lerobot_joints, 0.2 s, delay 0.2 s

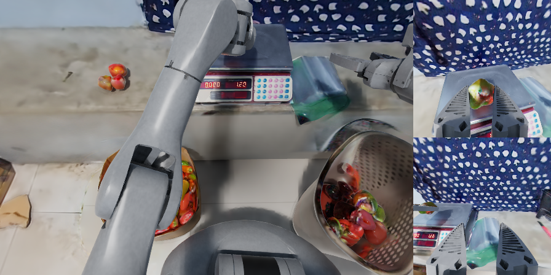R joints -6 -51 -25 -111 100 -55 -52, 719 -221 685, 85 11 -52, 12 -99 -2, 101. L joints -15 7 28 -61 -54 66 30, 838 78 640, 75 -13 -65, -16 -99 0, 71. Base. Camera 237 140 1117, 46 3 -89, 6 -100 0
{"right_j1.pos": -6.3, "right_j2.pos": -50.8, "right_j3.pos": -24.9, "right_j4.pos": -110.6, "right_j5.pos": 100.0, "right_j6.pos": -55.1, "right_j7.pos": -52.2, "right_grip.pos": 84, "left_j1.pos": -15.1, "left_j2.pos": 7.5, "left_j3.pos": 27.6, "left_j4.pos": -60.6, "left_j5.pos": -54.3, "left_j6.pos": 66.3, "left_j7.pos": 30.3, "left_grip.pos": 59, "forward.pos": 0.0, "left.pos": 0.0, "turn_left.pos": 0.0}

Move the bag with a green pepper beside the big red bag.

{"right_j1.pos": -6.3, "right_j2.pos": -50.8, "right_j3.pos": -24.9, "right_j4.pos": -110.6, "right_j5.pos": 100.0, "right_j6.pos": -55.1, "right_j7.pos": -52.2, "right_grip.pos": 85, "left_j1.pos": -13.8, "left_j2.pos": 13.5, "left_j3.pos": 26.9, "left_j4.pos": -65.1, "left_j5.pos": -57.4, "left_j6.pos": 68.9, "left_j7.pos": 30.0, "left_grip.pos": 53, "forward.pos": 0.0, "left.pos": 0.0, "turn_left.pos": 0.0}
